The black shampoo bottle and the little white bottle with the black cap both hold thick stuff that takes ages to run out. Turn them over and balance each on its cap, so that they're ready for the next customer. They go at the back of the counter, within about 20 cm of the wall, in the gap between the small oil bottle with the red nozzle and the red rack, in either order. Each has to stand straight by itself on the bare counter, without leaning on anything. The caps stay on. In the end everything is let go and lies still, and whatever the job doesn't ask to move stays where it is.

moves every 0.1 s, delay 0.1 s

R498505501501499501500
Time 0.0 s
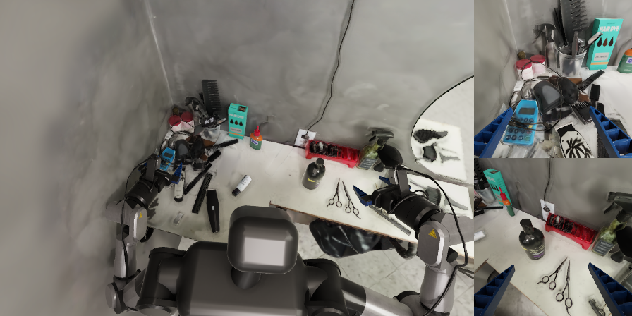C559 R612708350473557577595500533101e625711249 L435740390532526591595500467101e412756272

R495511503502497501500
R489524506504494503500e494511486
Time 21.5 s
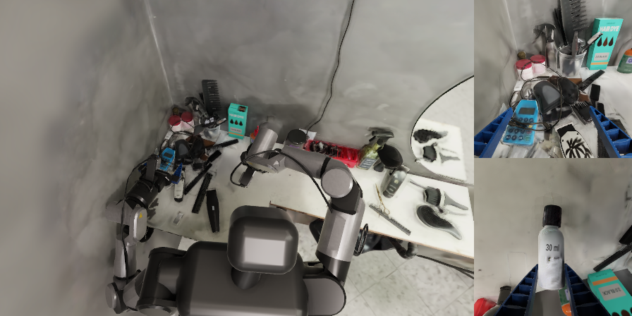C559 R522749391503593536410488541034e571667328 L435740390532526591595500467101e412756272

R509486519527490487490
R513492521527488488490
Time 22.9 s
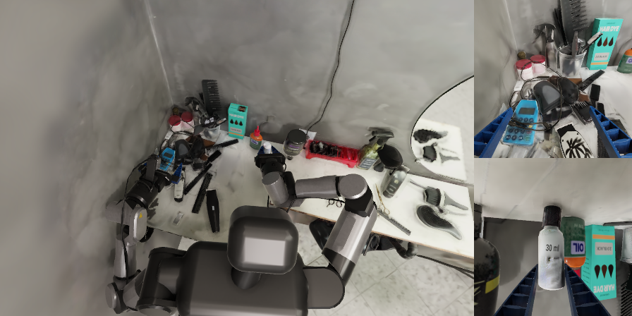C559 R536747412499542591400505497034e589685328 L435740390532526591595500467101e412756272

hold
hold
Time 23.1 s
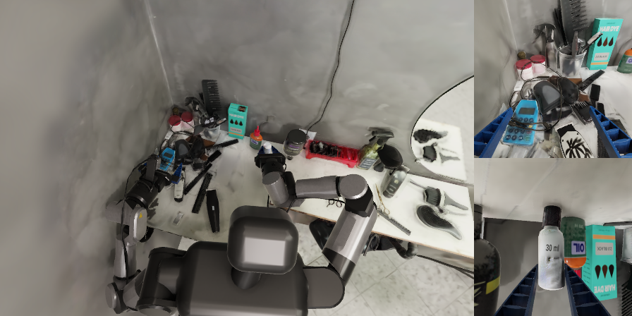C559 R536747412499542591400505497034e590686328 L435740390532526591595500467101e412756272

R501501500
R500503500
R500504500
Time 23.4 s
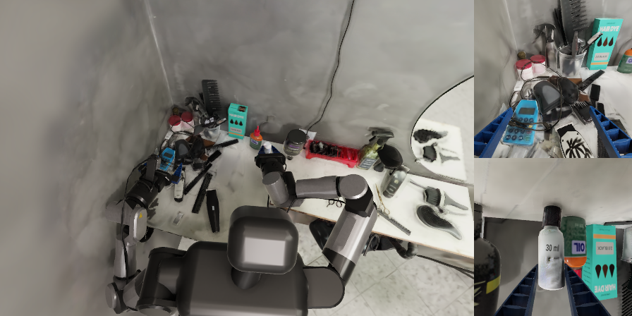C559 R536747413499541591400505497034e590686328 L435740390532526591595500467101e412756272

R500505500e506513499
R499505499e506515499
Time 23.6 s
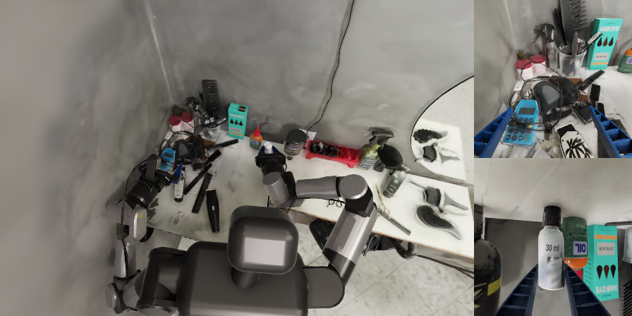C559 R536747413500541591400505497034e590687328 L435740390532526591595500467101e412756272

R500507499
R500500500
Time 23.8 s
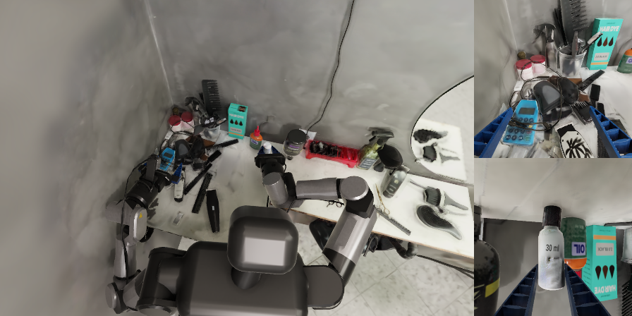C559 R536748413499541591400505497034e591689328 L435740390532526591595500467101e412756272

R500500500500500500490
hold
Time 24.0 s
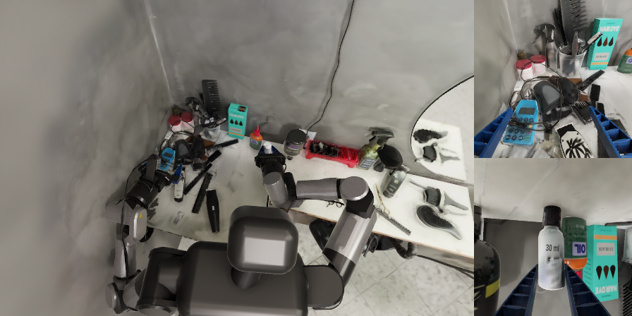C559 R536747413500541591400505498034e591690328 L435740390532526591595500467101e412756272

hold
R500502499500500500514
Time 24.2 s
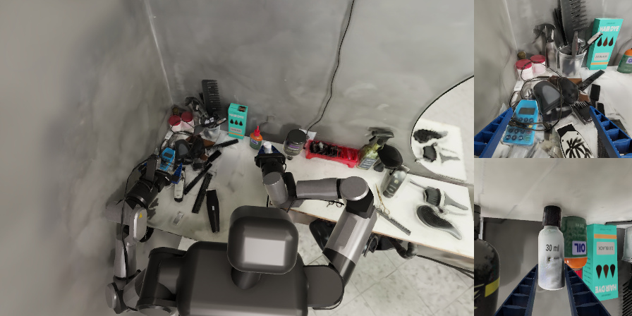C559 R536747413499540592400504497034e591690328 L435740390532526591595500467101e412756272

R500502499500500500505
R499501499500500500524
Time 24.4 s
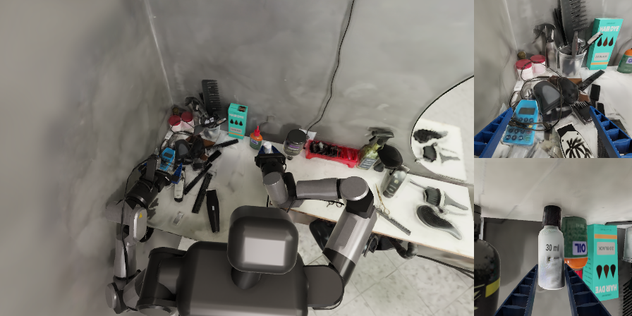C559 R536747413500540592400504498037e591690328 L435740390532526591595500467101e412756272

R499501498499500500518
R499500496499500500512
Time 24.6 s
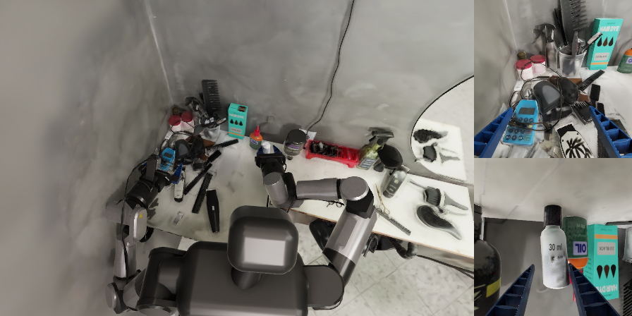C559 R536748413500540591400504498052e591690328 L435740390532526591595500467101e412756272

R499497495
R500492487
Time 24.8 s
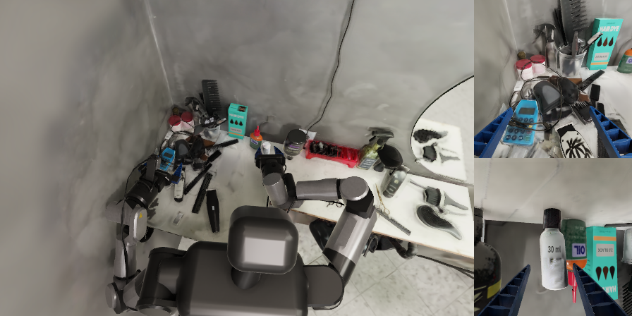C559 R536748412500541591400504498058e591690328 L435740390532526591595500467101e412756272

R502487479
R501483470e511494493
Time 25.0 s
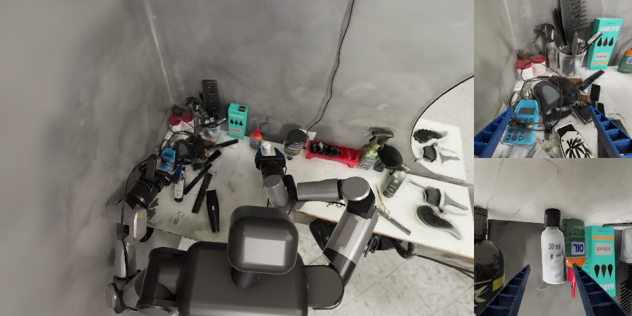C559 R536747409500541591400505498058e592689327 L435740390532526591595500467101e412756272

R501481466e511493493
R500486473
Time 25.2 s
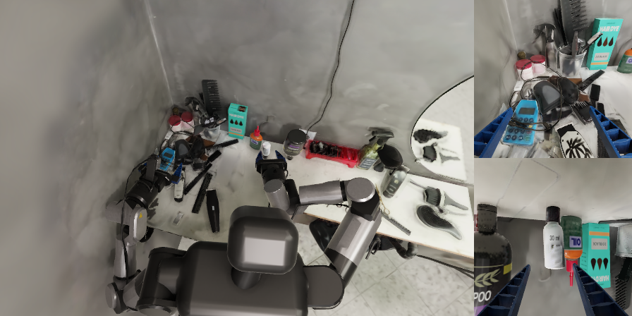C559 R536743402500541591400505498058e594688326 L435740390532526591595500467101e412756272

R500490482
R500493492
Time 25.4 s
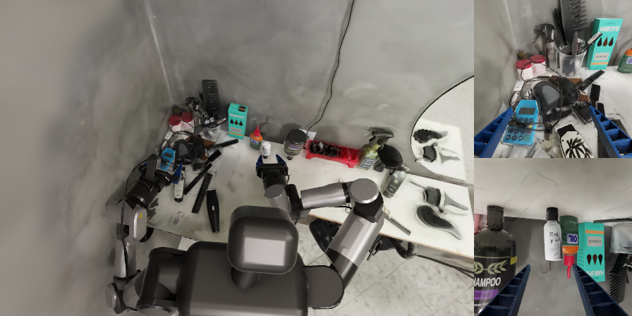C559 R536741397500541591400505498058e596687325 L435740390532526591595500467101e412756272

R500496498
R501498500
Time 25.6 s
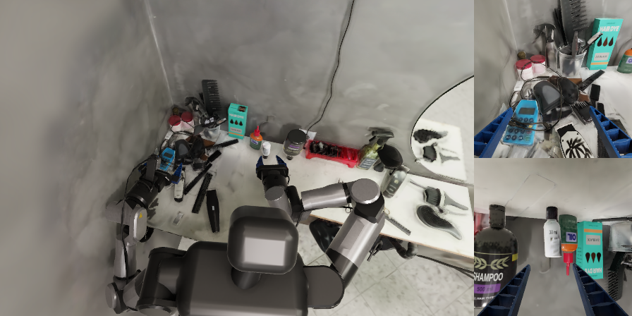C559 R536741396500541591400505497058e596686325 L435740390532526591595500467101e412756272

R500498500
R500498500
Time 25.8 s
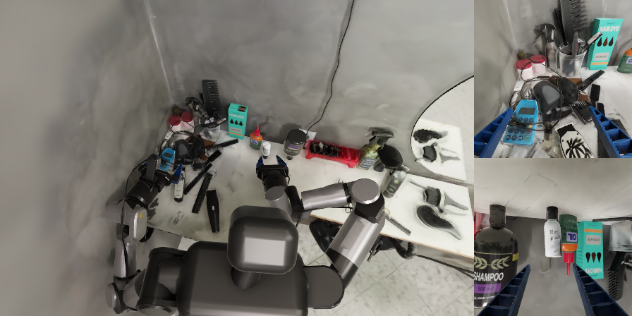C559 R536741396500541591400505497058e596686325 L435740390532526591595500467101e412756272

R500498501
hold
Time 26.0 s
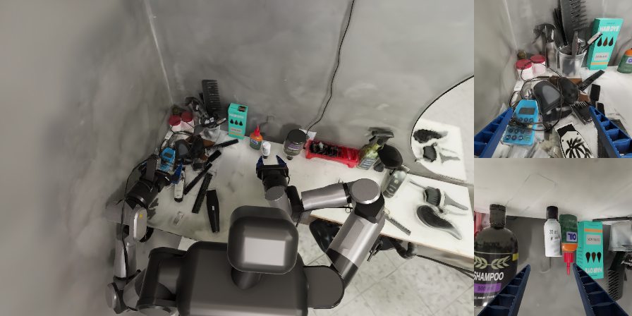C559 R536740396500541591400505498058e596686325 L435740390532526591595500467101e412756272

hold
hold
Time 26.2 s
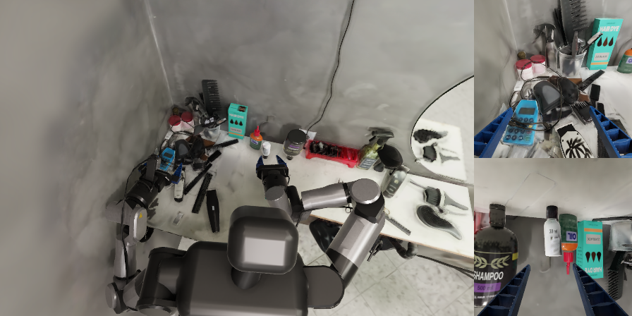C559 R536740396500541591400505498058e596686325 L435740390532526591595500467101e412756272

hold
hold
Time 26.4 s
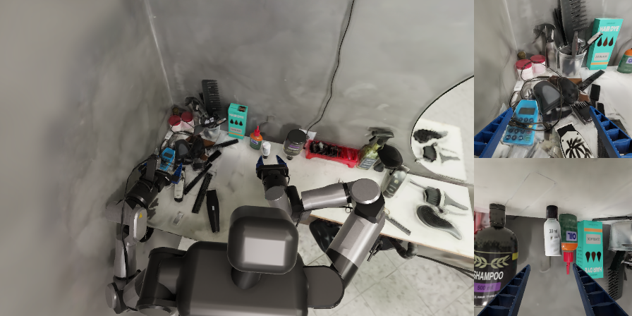C559 R536740396500541591400505498058e596686325 L435740390532526591595500467101e412756272

hold
hold
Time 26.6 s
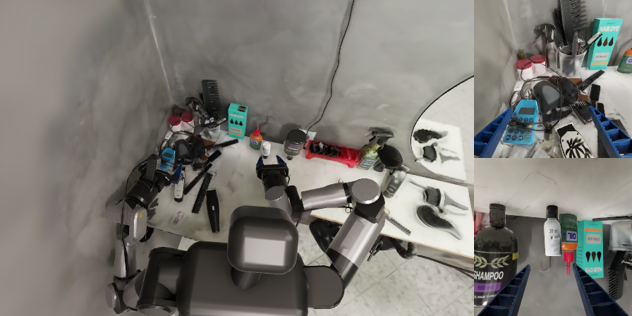C559 R536740396500541591400505498058e596686325 L435740390532526591595500467101e412756272

hold
hold
